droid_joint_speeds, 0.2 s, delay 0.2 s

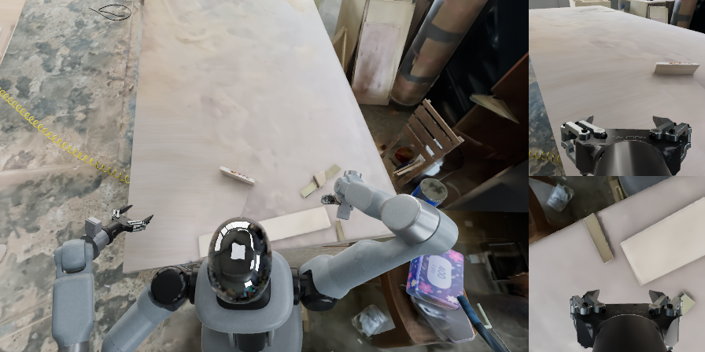R joints -74 -59 18 124 -13 24 -19, 355 -357 868, 18 -6 -98, 25 97 -1, 88. L joints 137 -49 -111 -123 -58 31 47, 297 431 939, 73 -35 -59, -41 -91 3, 101. Camera -92 -43 1996, 46 -1 -89, 1 -100 1

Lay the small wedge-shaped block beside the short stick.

[-0.40, -0.29, 0.33, -0.43, 1.01, -0.16, -0.38, 0.13, 0.00, 0.00, 0.00, 0.00, 0.00, 0.00, 0.00, 0.00]
